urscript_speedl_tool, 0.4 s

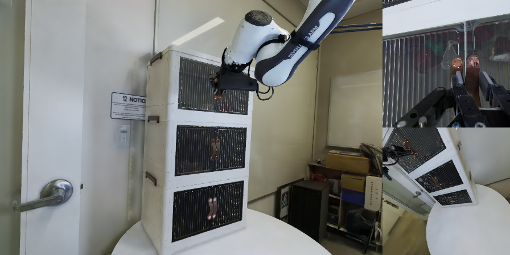R 113 -142 807, -14 43 89, -99 -1 -15, 27. Camera 532, 0 3 100, 100 -5 0

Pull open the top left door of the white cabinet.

speedl(in_tool([0.005, -0.004, -0.013, 0.00, 0.00, 0.00]), a=5)
rq_move(255)
